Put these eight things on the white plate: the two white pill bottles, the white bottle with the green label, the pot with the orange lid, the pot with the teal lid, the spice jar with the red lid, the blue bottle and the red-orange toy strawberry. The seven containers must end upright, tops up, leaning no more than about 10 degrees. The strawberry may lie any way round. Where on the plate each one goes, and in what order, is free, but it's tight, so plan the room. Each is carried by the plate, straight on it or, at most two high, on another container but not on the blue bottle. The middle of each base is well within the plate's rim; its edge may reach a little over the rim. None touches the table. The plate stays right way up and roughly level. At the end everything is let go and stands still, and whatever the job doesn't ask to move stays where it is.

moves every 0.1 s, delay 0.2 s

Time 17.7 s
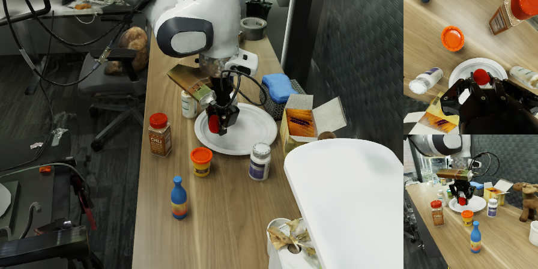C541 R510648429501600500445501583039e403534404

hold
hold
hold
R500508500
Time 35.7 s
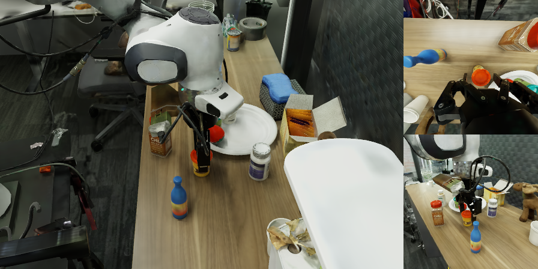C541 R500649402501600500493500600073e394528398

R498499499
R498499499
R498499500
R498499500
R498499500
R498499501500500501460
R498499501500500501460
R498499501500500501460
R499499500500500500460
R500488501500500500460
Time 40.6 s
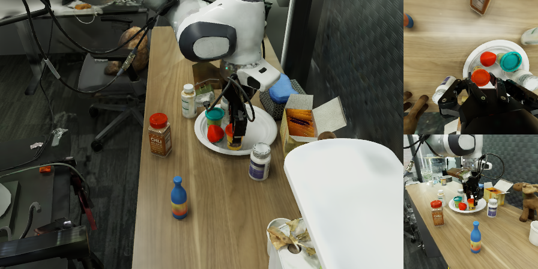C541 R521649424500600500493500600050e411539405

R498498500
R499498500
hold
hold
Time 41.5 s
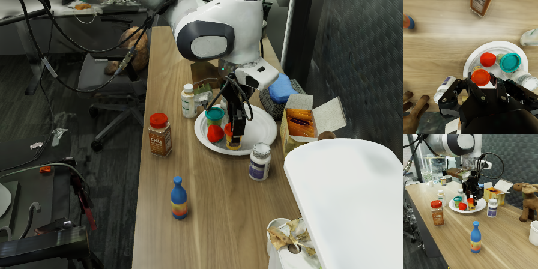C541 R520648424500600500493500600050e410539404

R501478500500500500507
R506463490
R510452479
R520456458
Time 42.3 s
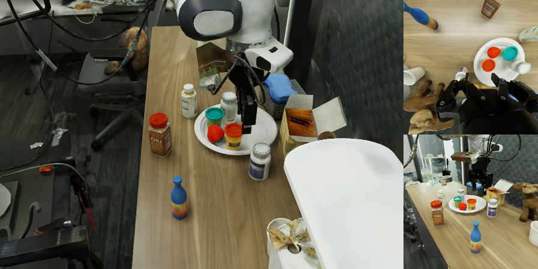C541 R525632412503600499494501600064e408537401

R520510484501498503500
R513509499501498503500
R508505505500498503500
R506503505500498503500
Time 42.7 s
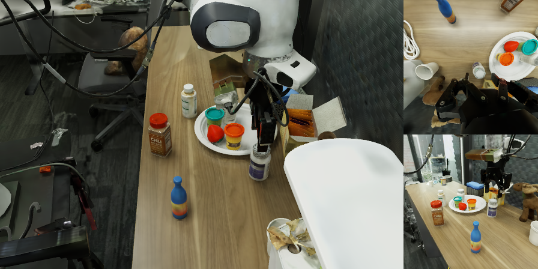C541 R531631398502600499494501600064e412540397

R505503504
R506503503
R505503500
R503502499
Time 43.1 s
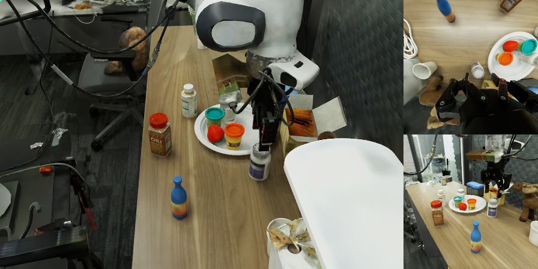C541 R532632400500600500493500600064e414542397

R501500498
hold
R499498499
R498499500
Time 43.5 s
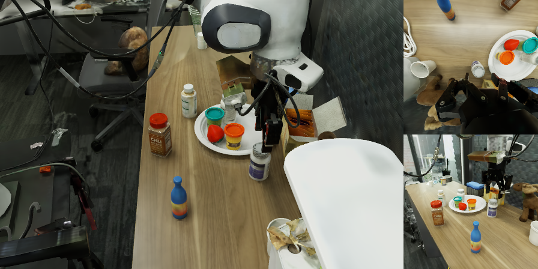C541 R533633400500600500492500600064e416543398

R498499500
R498500500
R498500500
R498500500
R498500500
R498500500
R498510501
R498521501
R499526501
R502528501
R504521501
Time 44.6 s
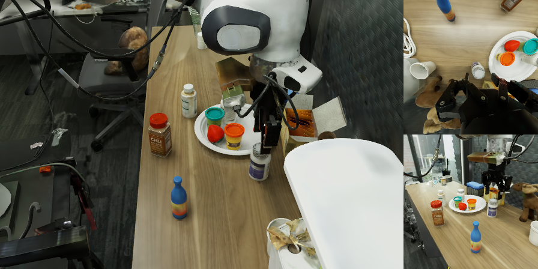C541 R532635400498600500492500600064e416543398

R505513501
R506506500500501497500
R506503500500501497500
R505502500
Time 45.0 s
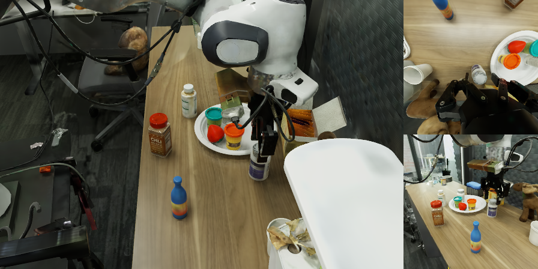C541 R532640400497600500492500600064e417544398

R503503501
R502502501
hold
hold
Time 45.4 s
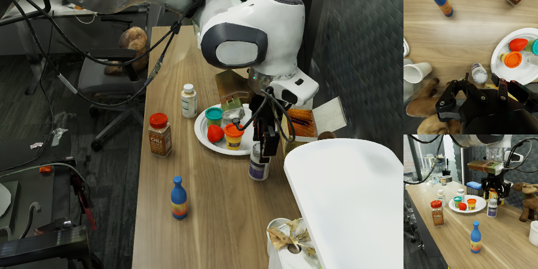C541 R533641400500600500492500600064e417544398

hold
hold
R500500500500501500460
R500500500500500500460
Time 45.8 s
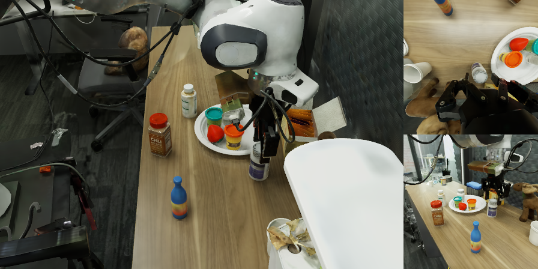C541 R533641400500600500492500600064e417544398

R500500500500500500460
R500500500500500500460
R500492500500500500460
R500484500500500500461
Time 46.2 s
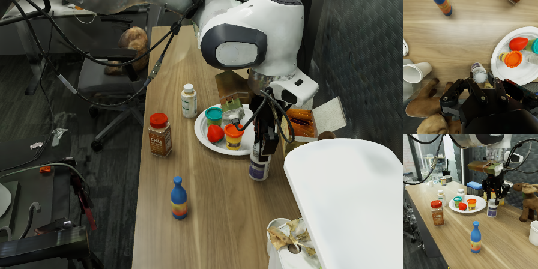C541 R533641400500600500493500600041e417544398

R499466509500500500461
R499450517500500500461
R496444538
R495445555
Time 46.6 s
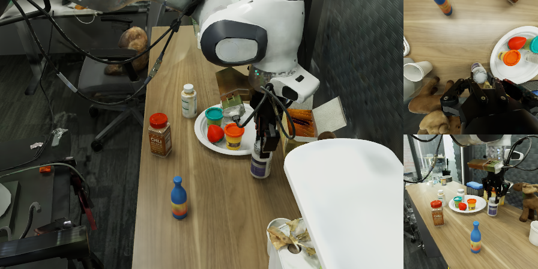C541 R534637401501600500493500600039e416544399

R494459567
R495471571
R496492554
R498507536
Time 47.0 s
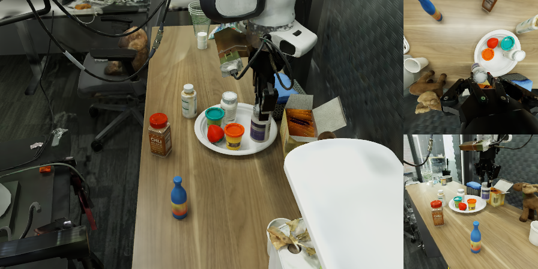C541 R533623417502600501493500600039e414541403

R501510514
R504508501
R505503496
R506499496
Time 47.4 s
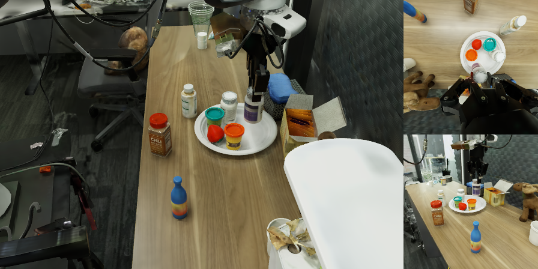C541 R531624430501600501493499600039e414542407

R505497495
R505497495
R504498496
R502499497
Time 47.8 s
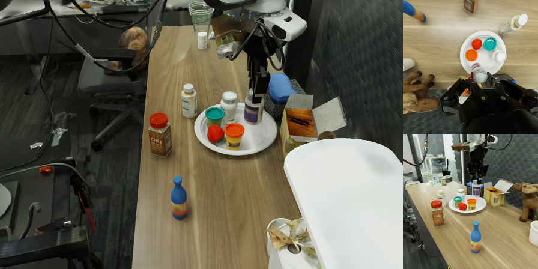C541 R532624430501600501493499600039e414543407

hold
hold
hold
hold
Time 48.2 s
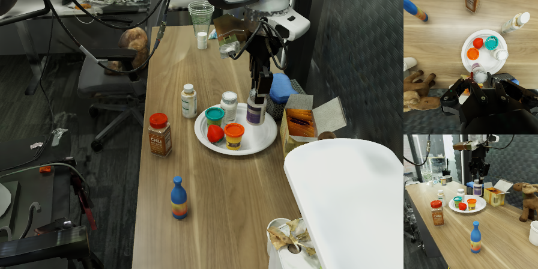C541 R533624429501600500493500600039e415544407

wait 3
R499514499
R499527499
R499539499
R500546500
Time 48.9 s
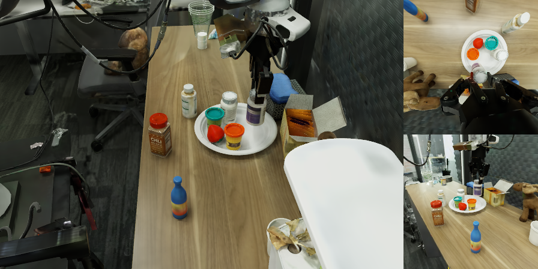C541 R533625429500600500493500600039e416544407

R500540500
R500531500
R500517500
R500508499
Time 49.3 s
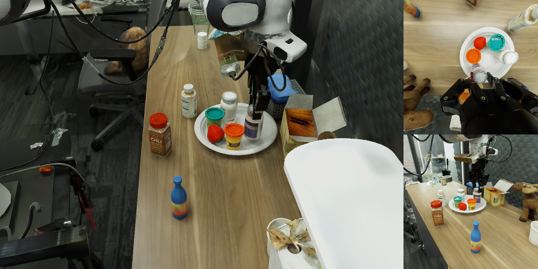C541 R533638429498600499493501600039e418546407

R500502499
hold
hold
R500501499501500498514
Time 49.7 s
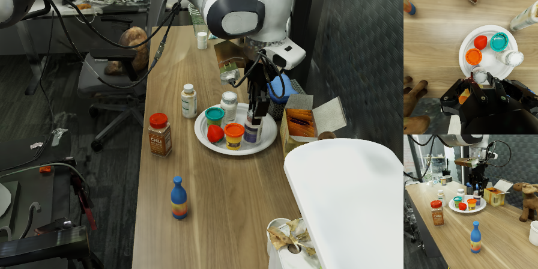C541 R533640429498600499493501600039e419547407

R499501499500500498514
R497490500500500499514
R495479501500500500508
R477469513
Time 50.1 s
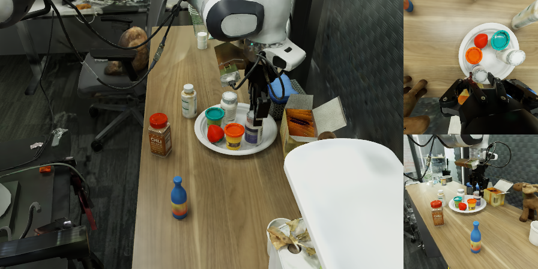C541 R533640429500600500493500600049e418547407

R458464525
R434471540
R417480548
R408489551
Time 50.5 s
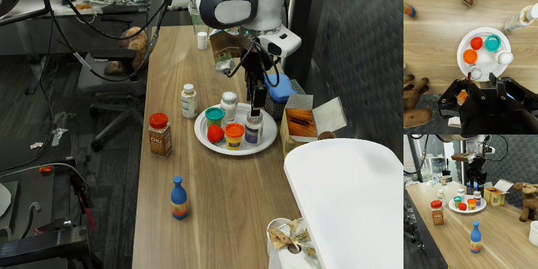C541 R530633434502600501493499600053e413542407

R406496550
R418499541
R429499533
R455499516
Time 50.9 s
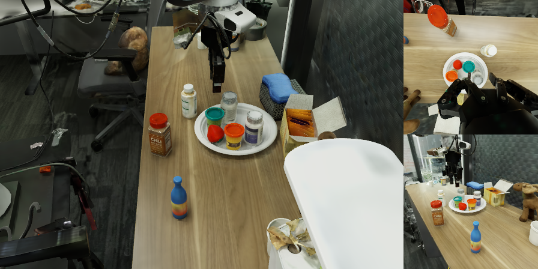C541 R506629452499600500492500600053e399532409

R476498505
R492498497
R500499496
R502499497
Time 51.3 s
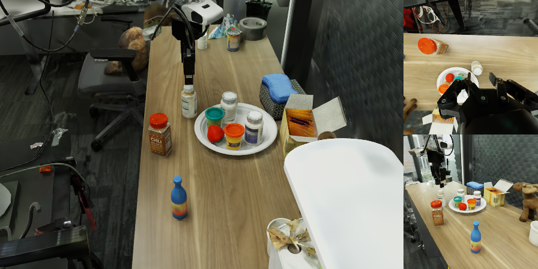C541 R491629459499600499492500600053e389527409

R503499498
R503498498
R502498499
R501498500
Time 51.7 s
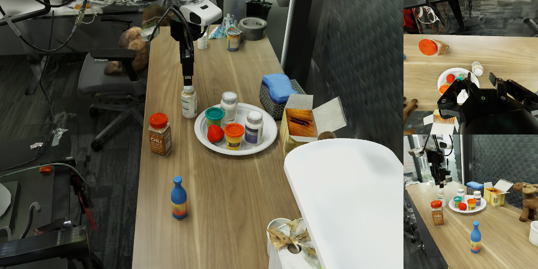C541 R491629458500600499493500600053e388526409

R501498501
R500499502
R500499502
R500500502
R500500502
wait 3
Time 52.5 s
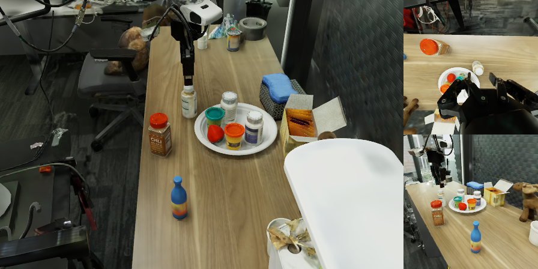C541 R491629458500600500493500600053e388526409

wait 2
R500510502
R499521503
R499527503
R499530502
R500523501
